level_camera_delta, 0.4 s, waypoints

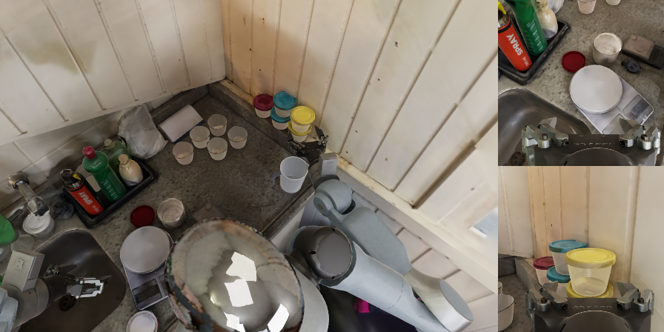R 175 840 704, -18 18 97, 98 0 18, 88. L -375 803 226, 14 87 48, 96 0 -27, 93. Camera 1200, 0 83 55, 100 0 0

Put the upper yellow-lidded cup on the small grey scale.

R497500536496500499499 L500500500500500500499
